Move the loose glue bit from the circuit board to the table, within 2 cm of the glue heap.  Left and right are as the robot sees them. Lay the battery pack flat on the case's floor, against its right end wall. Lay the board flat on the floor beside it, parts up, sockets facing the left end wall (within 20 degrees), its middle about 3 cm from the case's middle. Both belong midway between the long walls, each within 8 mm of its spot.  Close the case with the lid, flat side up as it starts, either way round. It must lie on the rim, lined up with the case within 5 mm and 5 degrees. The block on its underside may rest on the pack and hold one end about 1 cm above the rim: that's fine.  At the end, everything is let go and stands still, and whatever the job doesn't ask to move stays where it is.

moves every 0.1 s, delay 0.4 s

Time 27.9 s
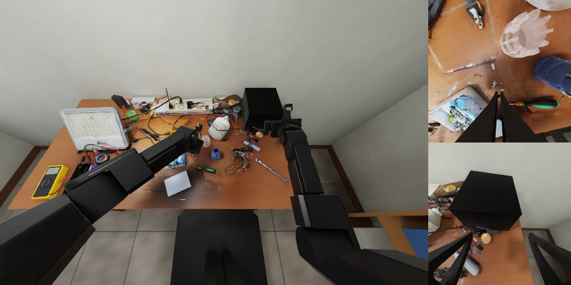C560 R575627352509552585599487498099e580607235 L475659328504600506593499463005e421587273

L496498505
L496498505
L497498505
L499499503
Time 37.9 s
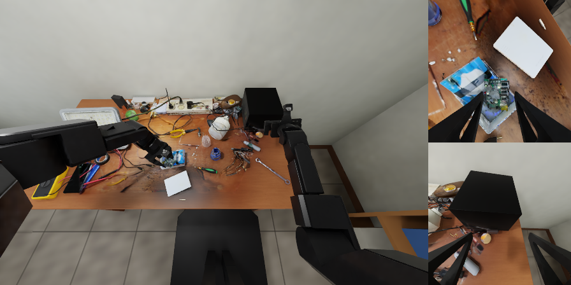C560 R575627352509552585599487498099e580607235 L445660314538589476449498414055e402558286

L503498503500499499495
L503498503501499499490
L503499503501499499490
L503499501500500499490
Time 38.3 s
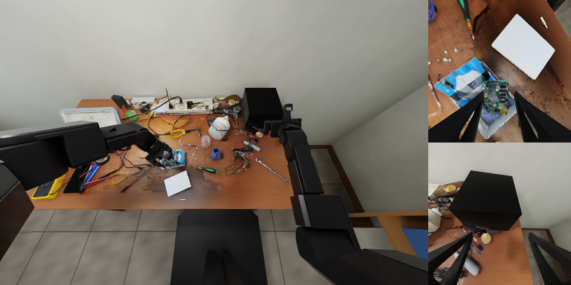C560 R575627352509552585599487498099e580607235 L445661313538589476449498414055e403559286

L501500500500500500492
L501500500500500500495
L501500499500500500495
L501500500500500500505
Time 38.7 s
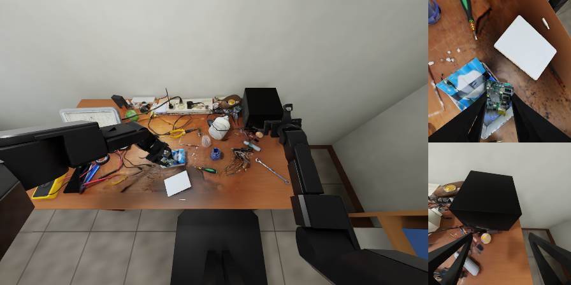C560 R575627352509552585599487498099e580607235 L445661314539589476450499413042e403559286

hold
hold
hold
L503495501
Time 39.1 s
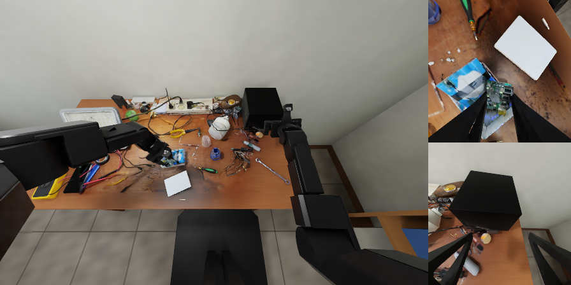C560 R575627352509552585599487498099e580607235 L445661314539589476450499413042e403559286

L505490503501501499500
L506486504
L506483504
L506481505
L502479508
L499476509
L497474508502502500500
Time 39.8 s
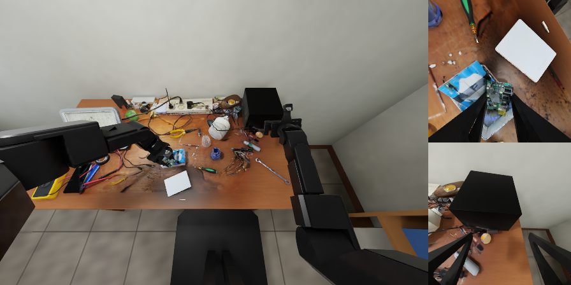C560 R575627352509552585599487498099e580607235 L447659313539589476450498414041e403559286

L498480504503509502500
L498487499503514504500
L496493497503518506500
L494496497504520506500
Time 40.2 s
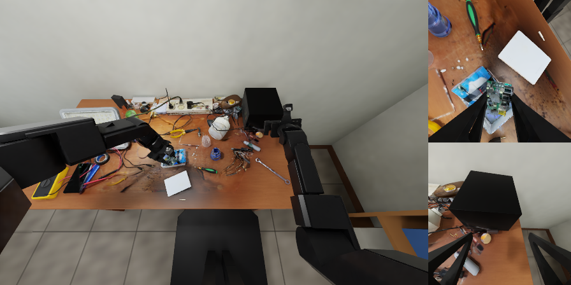C560 R575627352509552585599487498099e580607235 L449654314539589475449498414041e401556286

L497496501505520506500
L498495501505520505500
L496496500504519505500
L493497499503518506500
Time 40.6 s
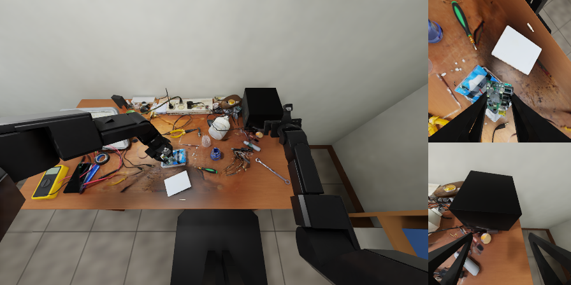C560 R575627352509552585599487498099e580607235 L447651314528592473435498424041e402552289

L493498501504516505500
L495499501504516504500
L493499500503516505500
L493499500503515505500
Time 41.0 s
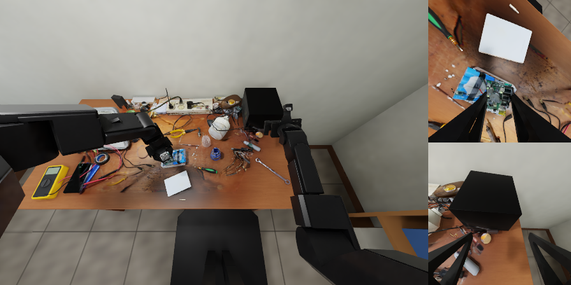C560 R575627352509552585599487498099e580607235 L444652314514595473418496443041e405549293

L495500502503512503500
L495501503502508503500
L494501503502506503500
L495501505502504502500
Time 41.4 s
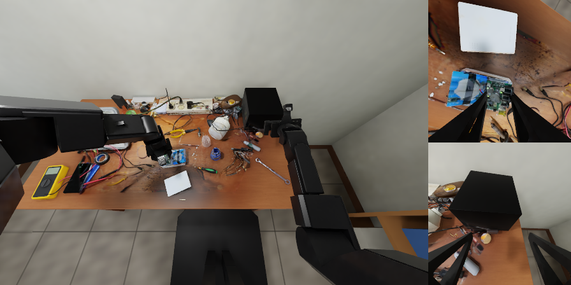C560 R575627352509552585599487498099e580607235 L441653315502597477408492461041e407547295

L495502504
L495504505
L494505504501501501500
L493502503
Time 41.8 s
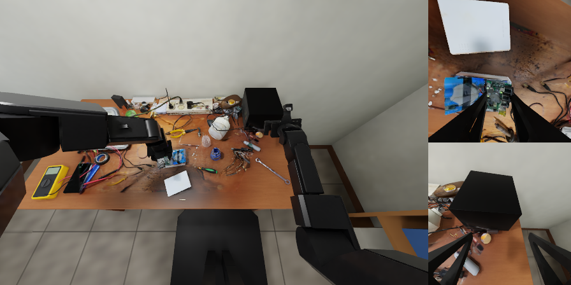C560 R575627352509552585599487498099e580607235 L441655315497598479405491470041e409547297

L491501499
L492501499
L493501499
L492501499
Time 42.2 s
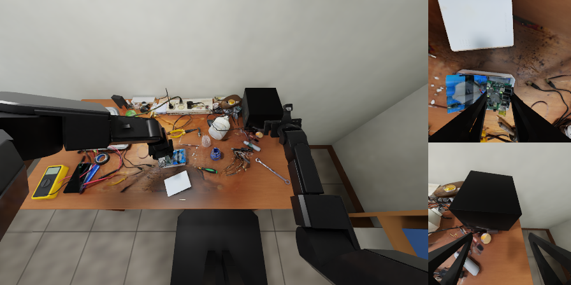C560 R575627352509552585599487498099e580607235 L442656317497598481404492471041e410548297

L494500499
L495500499
L498499500
hold
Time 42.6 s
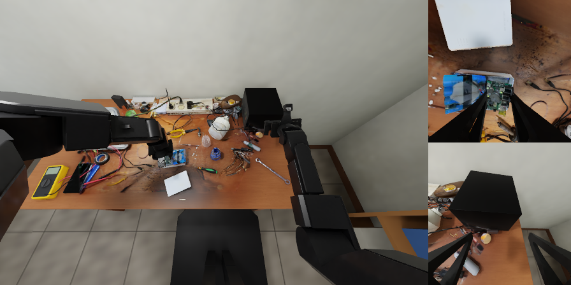C560 R575627352509552585599487498099e580607235 L441656317497598481404491472041e410548297

L496502499
L494504499
L496506499500500499500
L499507499
L500506499
L501506501
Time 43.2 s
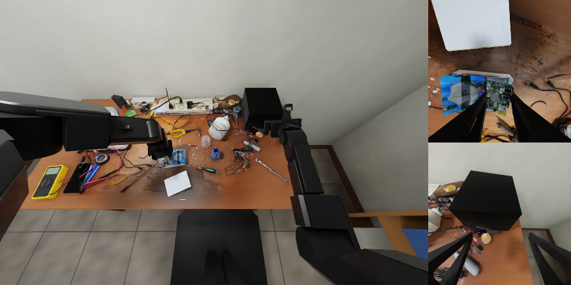C560 R575627352509552585599487498099e580607235 L441657317496598481404491473041e410548297

L502506502500500499500
L503506502
L502504500
L503502500
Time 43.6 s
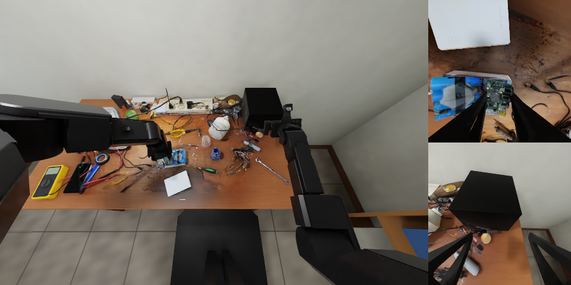C560 R575627352509552585599487498099e580607235 L439659316497598481404492472041e410549297

L503501501
L503501501
L503500500
L503500500
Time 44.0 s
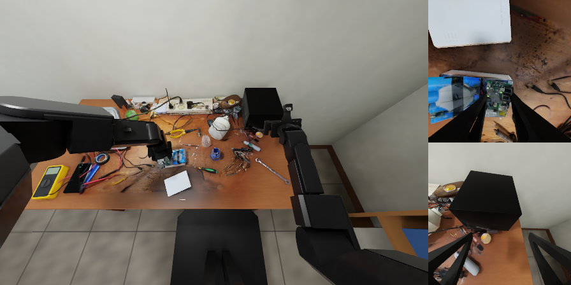C560 R575627352509552585599487498099e580607235 L439661317498598481404492472041e411550297

L503500500
L503500500
hold
hold
hold
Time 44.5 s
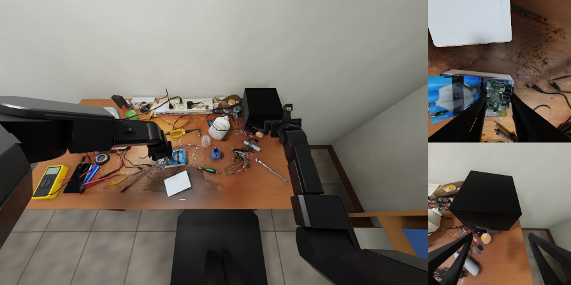C560 R575627352509552585599487498099e580607235 L439661317498598481404492472041e411550297

hold
L499502500
L498504501499500500500
L500505498500500499500
L502505497502500498500
L502503494
L502502496503499499500
